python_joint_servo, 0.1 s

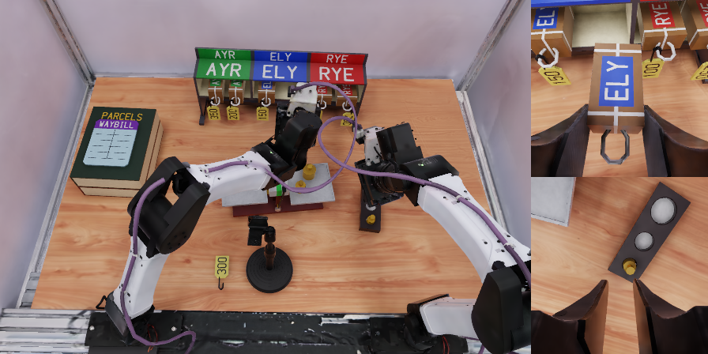R joints 18 76 56 -42 -3 -3, 280 -214 130, 45 18 -87, 37 -93 0, 25. L joints -47 122 87 12 -39 -13, 469 -46 152, 95 -10 -30, -11 -99 -2, 44. Camera -164 16 965, 50 1 -86, 2 -100 0
right.servo_j([0.309, 1.324, 0.983, -0.728, -0.048, -0.051])
right.gripper.move(0.025)
left.servo_j([-0.826, 2.121, 1.514, 0.217, -0.680, -0.226])
left.gripper.move(0.044)

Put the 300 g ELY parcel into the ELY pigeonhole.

right.gripper.move(0.026)
left.servo_j([-0.810, 2.139, 1.524, 0.229, -0.734, -0.239])
left.gripper.move(0.031)
